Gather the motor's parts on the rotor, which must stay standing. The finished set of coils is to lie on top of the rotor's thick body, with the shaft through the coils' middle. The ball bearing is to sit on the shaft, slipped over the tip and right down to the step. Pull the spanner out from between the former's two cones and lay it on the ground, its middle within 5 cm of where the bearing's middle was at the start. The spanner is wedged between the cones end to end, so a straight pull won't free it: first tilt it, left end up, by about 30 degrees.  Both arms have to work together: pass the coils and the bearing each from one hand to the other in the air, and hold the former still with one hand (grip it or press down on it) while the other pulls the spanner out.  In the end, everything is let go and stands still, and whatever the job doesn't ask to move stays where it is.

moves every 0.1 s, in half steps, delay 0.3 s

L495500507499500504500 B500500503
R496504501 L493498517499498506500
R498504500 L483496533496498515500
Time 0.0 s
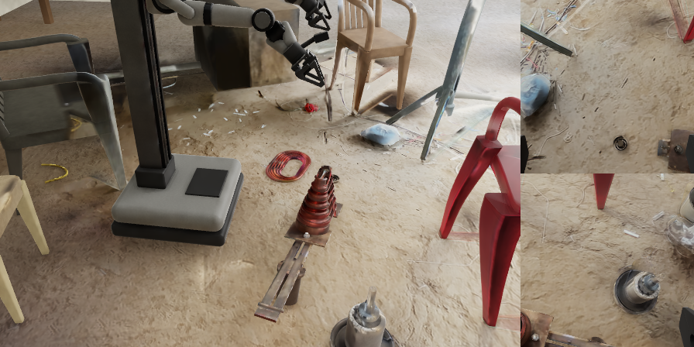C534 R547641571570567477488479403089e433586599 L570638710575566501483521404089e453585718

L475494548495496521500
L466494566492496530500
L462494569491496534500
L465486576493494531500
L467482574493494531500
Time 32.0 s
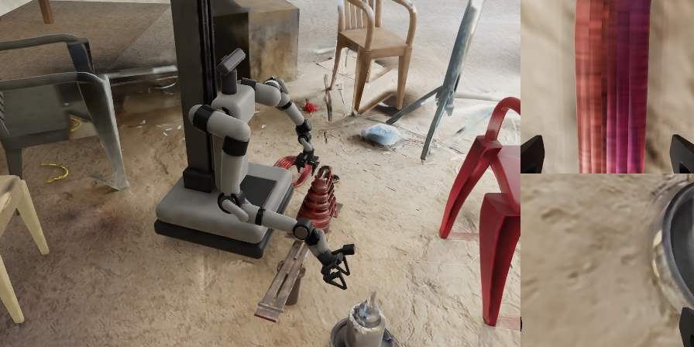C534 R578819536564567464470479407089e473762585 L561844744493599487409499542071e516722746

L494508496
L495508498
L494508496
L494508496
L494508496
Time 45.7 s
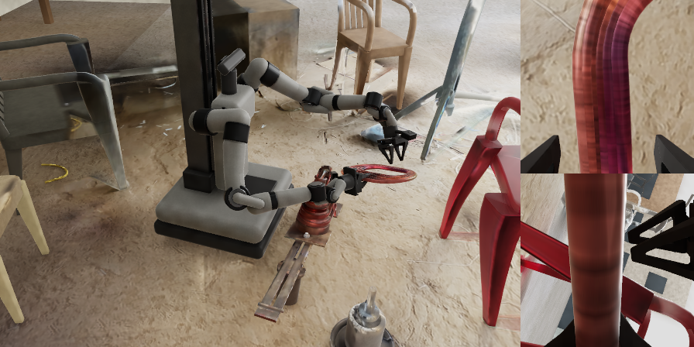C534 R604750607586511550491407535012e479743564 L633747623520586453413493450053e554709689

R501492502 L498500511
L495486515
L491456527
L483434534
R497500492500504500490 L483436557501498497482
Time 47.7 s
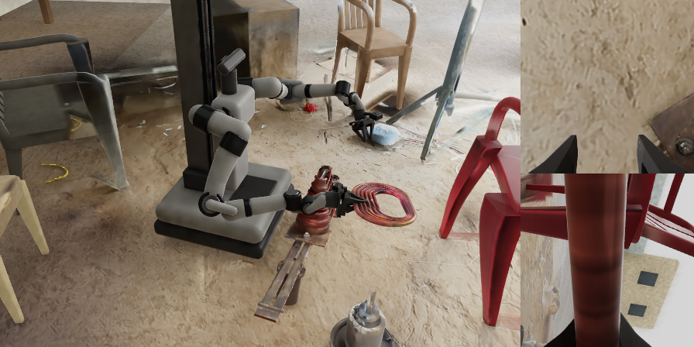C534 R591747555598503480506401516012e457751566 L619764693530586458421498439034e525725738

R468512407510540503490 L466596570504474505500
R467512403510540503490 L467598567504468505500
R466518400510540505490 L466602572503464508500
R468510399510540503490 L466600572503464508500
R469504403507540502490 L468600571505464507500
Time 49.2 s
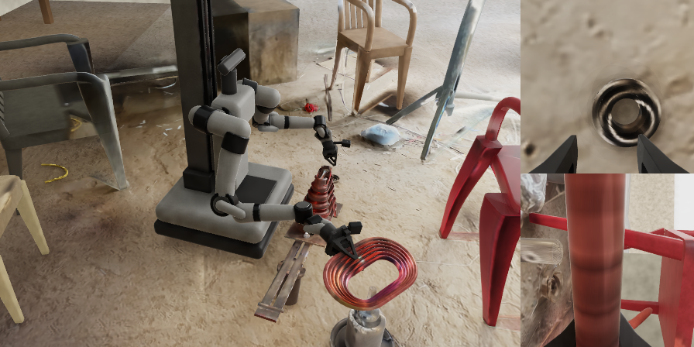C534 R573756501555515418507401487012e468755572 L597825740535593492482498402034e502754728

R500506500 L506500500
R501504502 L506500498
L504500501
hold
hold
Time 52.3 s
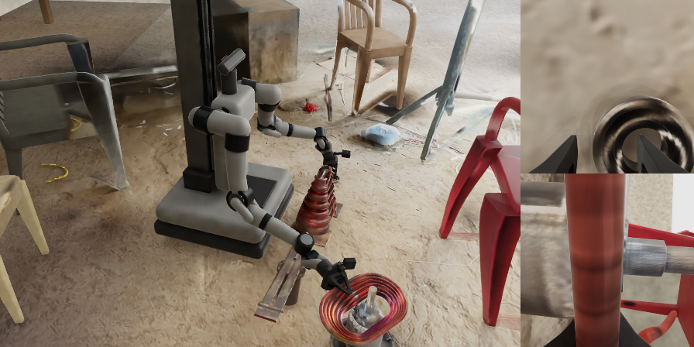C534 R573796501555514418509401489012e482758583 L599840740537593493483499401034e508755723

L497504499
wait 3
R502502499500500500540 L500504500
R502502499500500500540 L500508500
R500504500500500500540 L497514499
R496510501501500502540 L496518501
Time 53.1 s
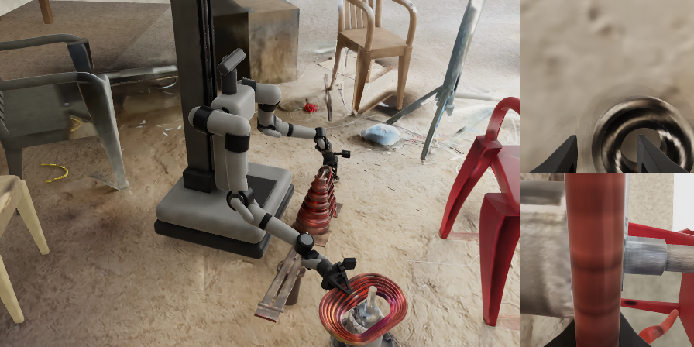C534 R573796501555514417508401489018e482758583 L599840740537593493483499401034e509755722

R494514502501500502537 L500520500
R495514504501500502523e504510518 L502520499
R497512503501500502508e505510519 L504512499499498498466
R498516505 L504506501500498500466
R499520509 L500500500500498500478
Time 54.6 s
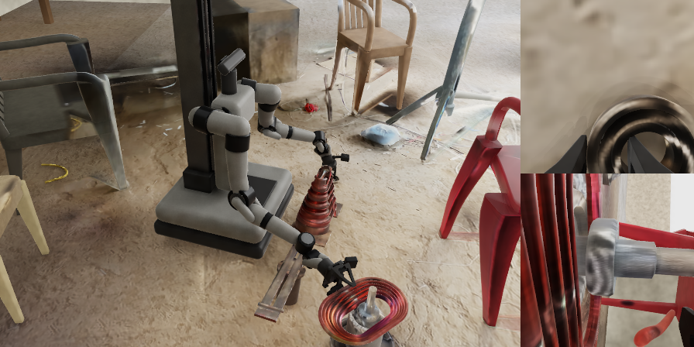C534 R574794501555512418507401490089e481760586 L597844738536593492482498402023e508756722

R457510563 L516418503503502497490
R447512564503500501500 L519410493501504497490
R471502555510488492500e437526538 L531408474501510496490
R495496540517478488500e449516523 L543408465502514495490
R508488529522474484500 L554408449501516496490
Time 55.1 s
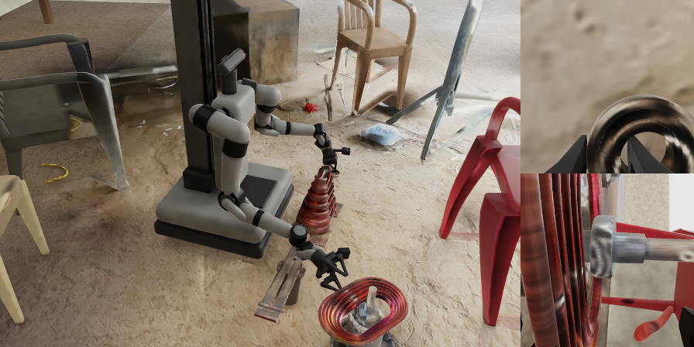C534 R567793514556512418506401489089e470765592 L598830736536593492482499402023e506755725

R513478525521474482500 L566402442500518494490
R513478525520474480500 L570398434500520494490
R510482528521472482500 L569398437502518493490
R509488531522472484500 L567398437502518493490
R512484528521474482500 L567398437501520491490
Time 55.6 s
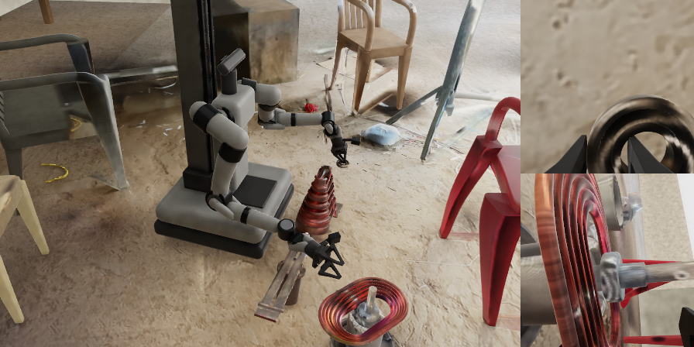C534 R570789524575515436495404471089e460768596 L609809725536593489469500405023e512749728

R514480527521474482500 L562402435502520493490
R515478529521472482500 L556406431502520493490
R512478528521472482500 L549416425502522493490
R512482528521472482500 L541422426503524490490
R514484527521472482500 L532432418503526490490
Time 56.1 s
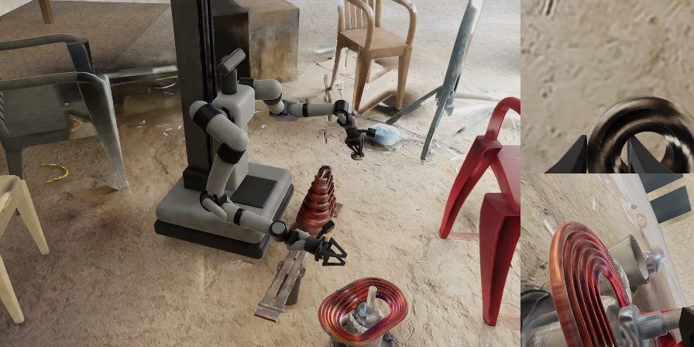C534 R574785533591512460490414450089e455768594 L622788708537591484454503411023e525739729

R513488525520474484500 L527436416503526490490e540450492
R517476530520474484500 L518442402503528490490e538452488
R521470535521474486500 L518442402502530489490
R525474546523472492500 L511454400504530488490
R527474558522472496500 L502460389502532489490
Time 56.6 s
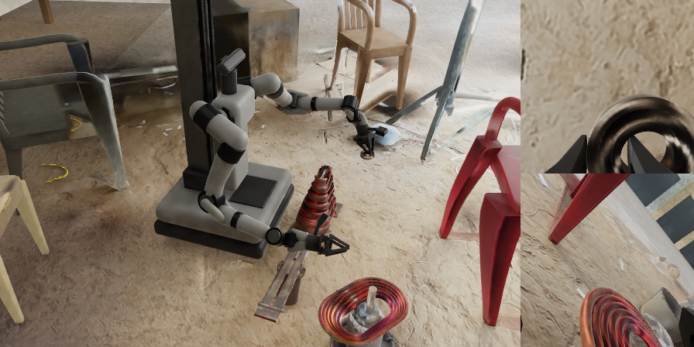C534 R577780542599503485492428431089e454767591 L626775685536590476435506425023e535729726

R532470578522470501500 L495464376500536489490
R533466586521470505500 L494464372500536489490
R538462593521470511500 L498460377502534489490
R540464598523472515500 L498462377500534489490
R539458603523470515500 L496464378500534489490
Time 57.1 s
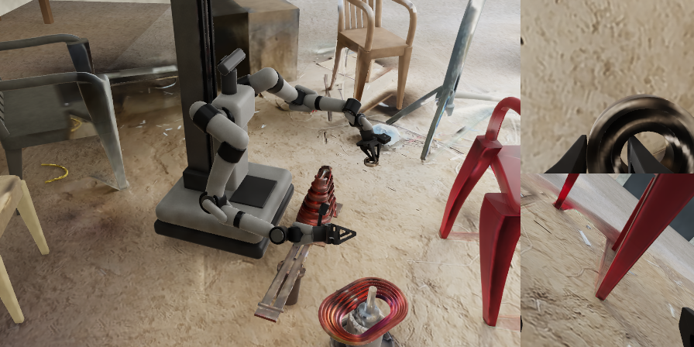C534 R583773559599501511509443418089e456766590 L624769658534589470417514446023e542722719

R539460603523470515500e527492480 L495466376502536489490
R541460600523470515500e534490477 L494466379503534490490
R541458602520470514500 L496466382501532491490
R535460585517474513500 L497468405499526492490
R533462579519478510500 L498474424499522492490
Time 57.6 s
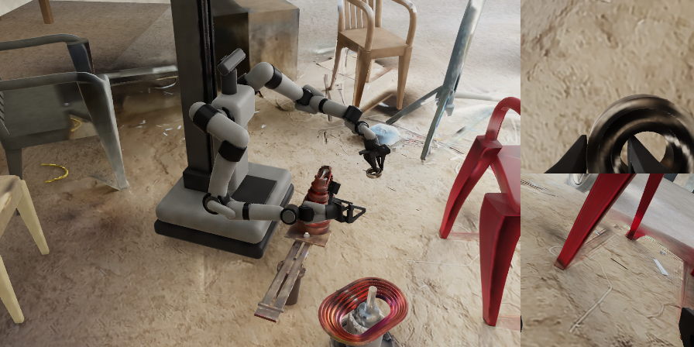C534 R593765586592510537538465415089e461765588 L621765629529588463406520473023e548716707

R524472553513484506500 L502484459501512496490
R518480538508490505500 L503490478501506497490
R509498512504496505500 L505492492
R505502507 L507492495
R502504499 L505494496
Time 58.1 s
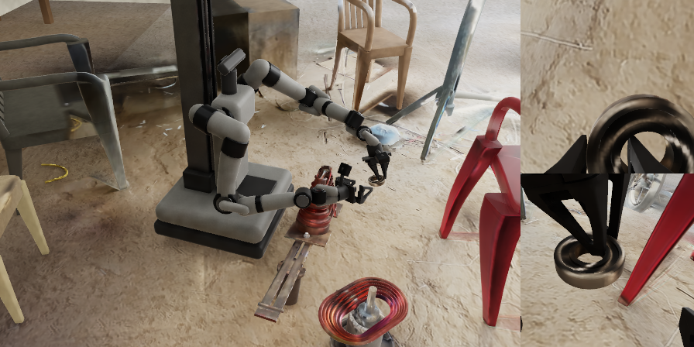C534 R599758602584512554555479419089e469763587 L619761614527587459404524487023e551712698

R502504499 L505494496
L505492496
L505492496
L503494497
hold
hold
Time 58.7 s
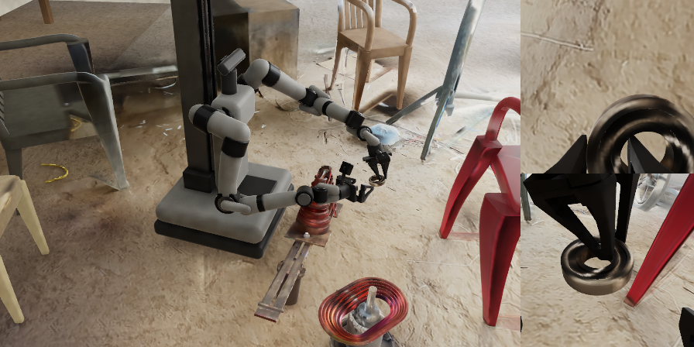C534 R600758603583512554556480419089e470763587 L620760613527587459404524488023e551712697

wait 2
R506502504
R511504507
R523508515
R531510521
R539510526498500501500
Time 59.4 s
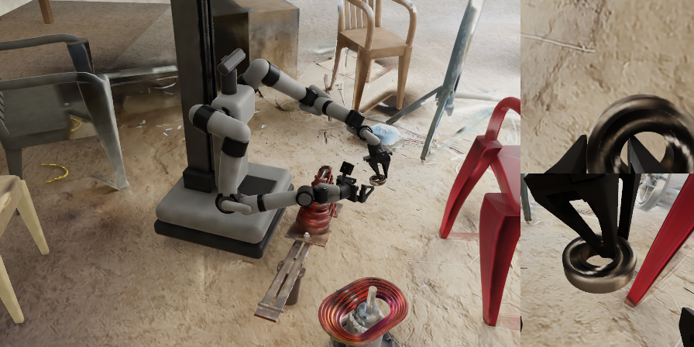C534 R601758604583512555556481420089e472763587 L620759613527587459404525488023e552712697

R542502523
R544500520
R542500523
R535502519
R531500516
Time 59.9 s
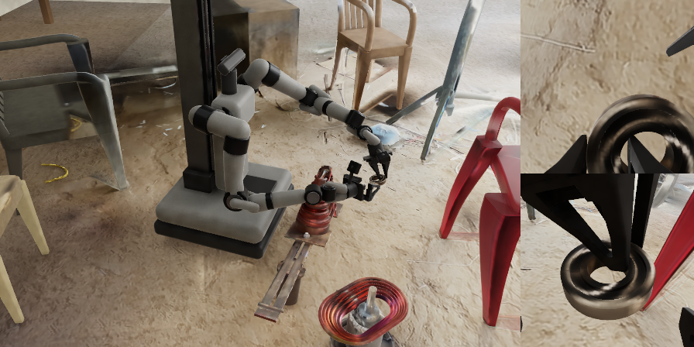C534 R609761610582514556558482420089e479761589 L620759613527587459404525488023e552712697

R522500509
R515500507
R509498501499502498460
R505500496499502498460
R503500497497502499460
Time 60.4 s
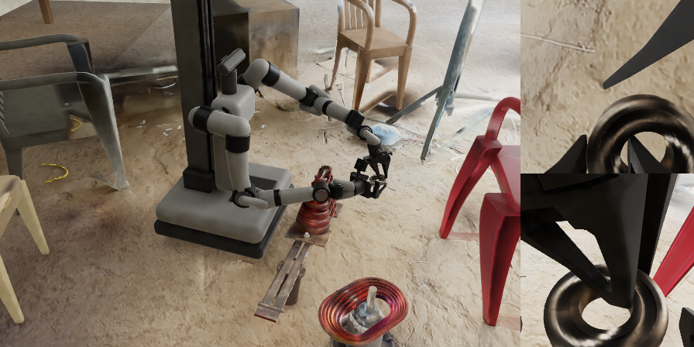C534 R615762615582513556558482420089e485760591 L620759613527587459404525488023e552712697

R501500497497502499460
R500500500499502498460
R500500500499502498460
hold
hold
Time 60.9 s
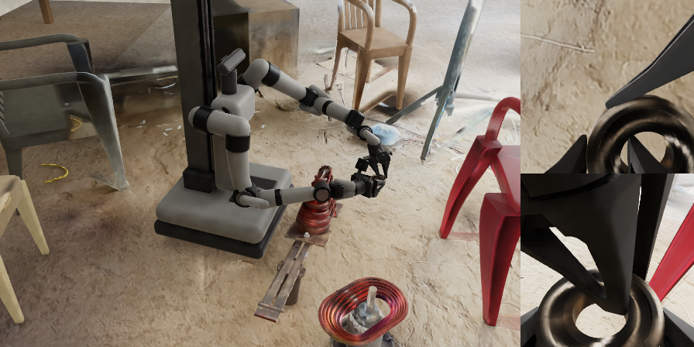C534 R616762614582513556557482420063e486760591 L620760613527587459404524488023e552712697

hold
L501504502
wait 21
L500504500500500500514
L500502500500500500511
L500502500500500500510
R500506500
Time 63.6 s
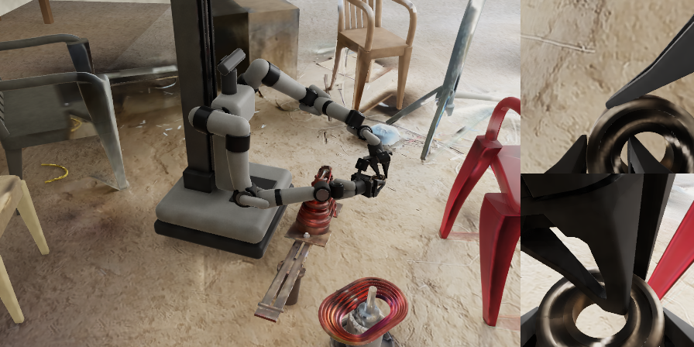C534 R616761614582513555557481420063e486760591 L620759613527587459404525489023e552711697

R500506500
R500506500
R500506500 L497496503
R500506500 L495492504
R500506500 L491478510
L488466515
R499504498 L503444537
L517430558
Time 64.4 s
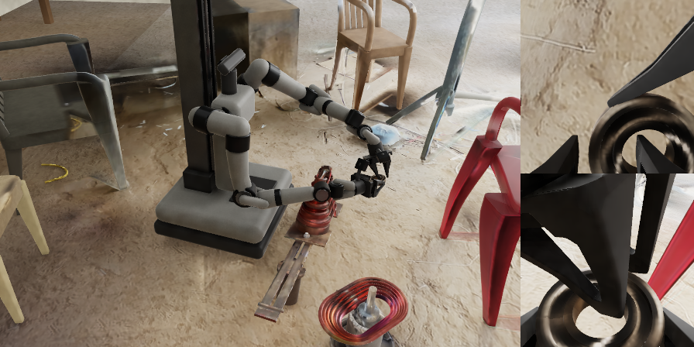C534 R616762614583513555556481420063e485760592 L619758614527587459404525489032e551710699

R495500481500504500490 L518434568498500501492
R491500463500508500490 L505450562496504501492
R480498428502518499490 L473484542496512506495
R475504403504526501490 L454506536495514508500
R471504385505530502490 L441522530493514511500
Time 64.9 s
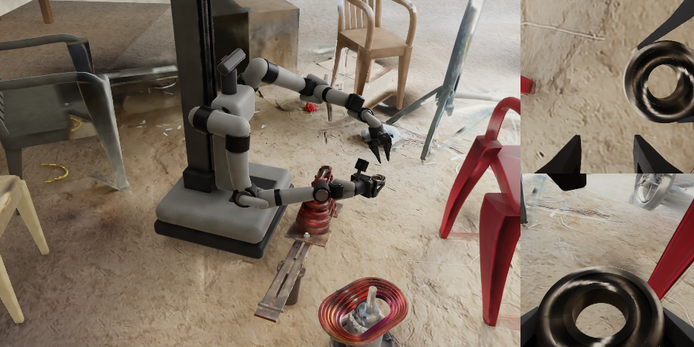C534 R615761613583512554555481419063e484760591 L621744626526587458404524489024e550703709

R466510383506530504490 L442526534493512511500
R465504379505532502490 L444522533495514510500
R465502381504532501490 L444520533495514508500
R467500384504532501490 L443520531495514508500
R466502383506532500490 L443522531495514510500
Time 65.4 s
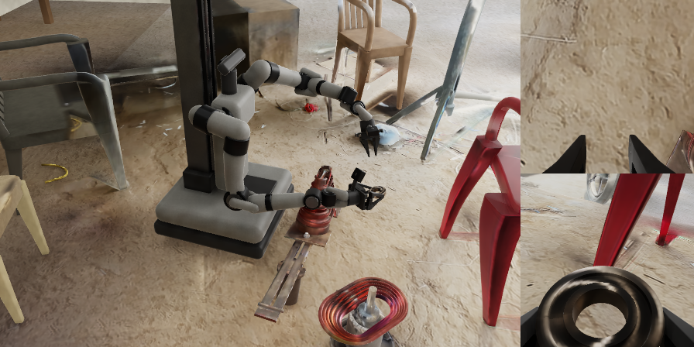C534 R609760585594510533534484407063e477763591 L609745633515586451402517500024e544702722

R465502381506532500490 L443522531495514510500
R465500381504532501490 L441520532493514511500
R467496384506532500490 L439522533493514511500
R469492386506532500490 L442522534495512510500
R469494384506532500490 L441522532495512508500
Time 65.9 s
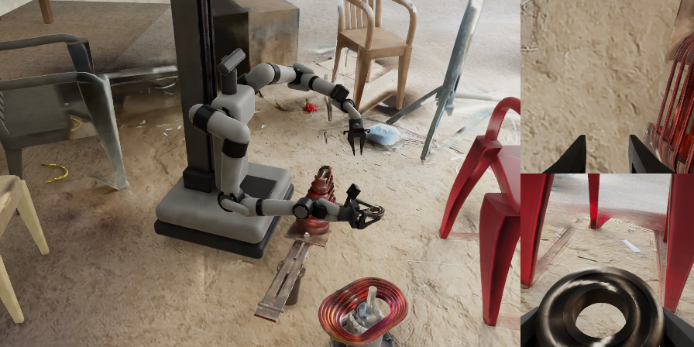C534 R601760556599509506507488401063e473764591 L595748639503583444401511511024e537699733

R470496381506530500490 L443520531495514508500
R469494379506530500490e516490479 L443520531495514508500
R469494379506532500490 L443518531495514508500
R470492381504532499490 L443518529495512508500
R469490379504532499490 L445520531497512510500
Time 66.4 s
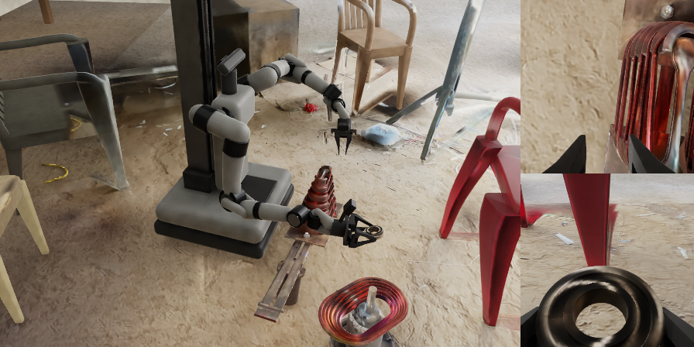C534 R593758527598509480481493402063e475763589 L582752647489579440403504523024e529692741

R470490381506532498490 L451518524497510510500
R470486381506532498490 L457516518496508508500
R474488392503528497490 L470512511498506505500
R477490406501524497490 L481510505
R488506445501514497490 L487506500
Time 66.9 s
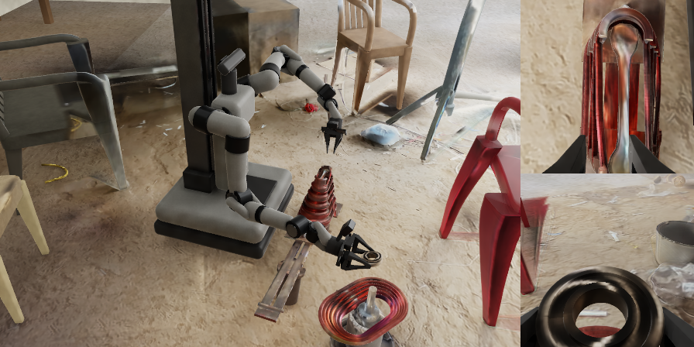C534 R585759497588511454454497411063e482759584 L571754653480576438405501532024e523684744

R494518470499506498490 L489506498
R496526489 L490506497
R495528491 L490506497
R495520493 L490504497
R498510494 L493504498
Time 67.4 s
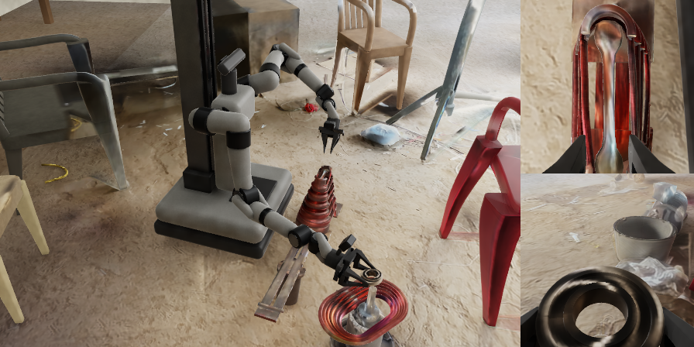C534 R582762485583511446445500416063e487754581 L570755654479576438405501533024e522682744

R499500496 L496504499
R499496496 L498504501e498494494
R499492496 Le498494494
R499492496 L516492498
R499492496 L514488497
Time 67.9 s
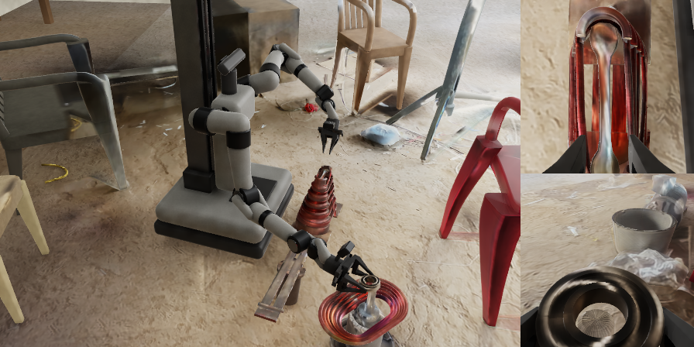C534 R582766485583511445445500416063e487754581 L567756654476575438406497533024e522682744

R499494496
R499496496 L498504501
hold
hold
L503504501
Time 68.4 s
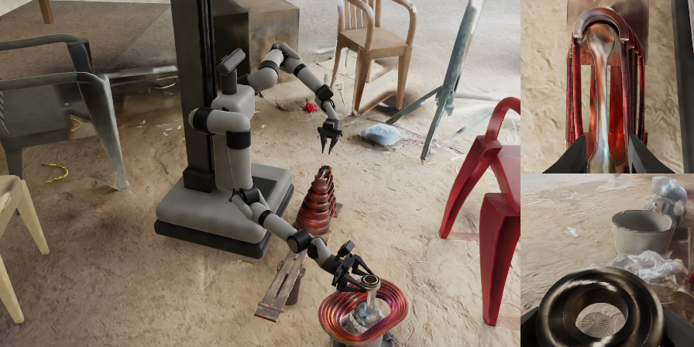C534 R582765485583511445445499416063e487754580 L568755653478575438406499533024e522681744

hold
hold
hold
hold
R500504500
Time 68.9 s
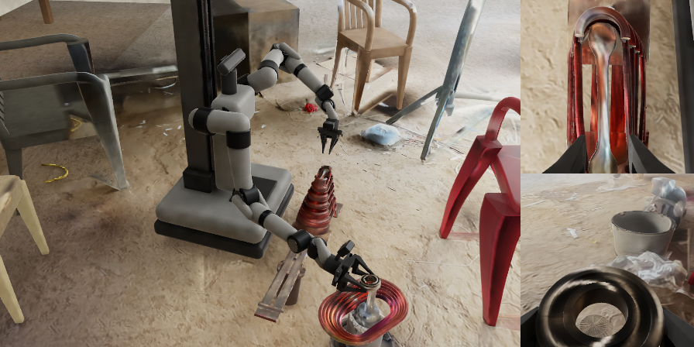C534 R582765485583510445445499416063e487754580 L569755653478575438406500533024e522681744

R502504499
R503508501
R504512501501502502490
R503518503
R505518502
R506522504
R505522502
R505520502
R507518502
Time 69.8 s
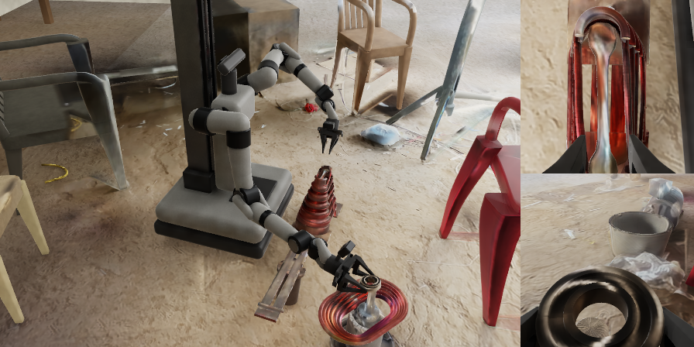C534 R582766484582510444444499417063e488753580 L569755653478576438406500533024e522681744

R509514501
R509512501
R509512501
R510514498
R506518500505500509490
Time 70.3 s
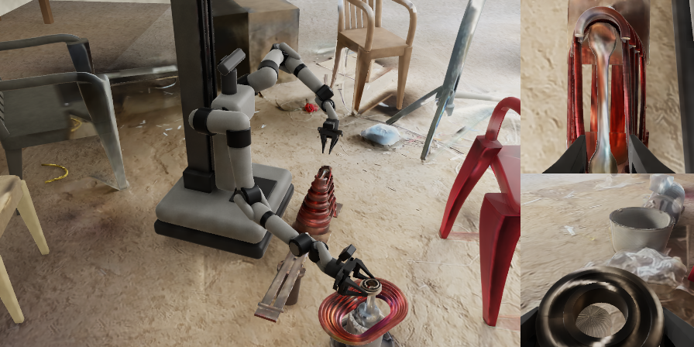C534 R583769484582510444444500417063e489752579 L569755653478576438406500533024e522681744

R501524502511502517490
R496522501509502514490
R498516501507500512490
R496524501511500519490
R498516501507500514490
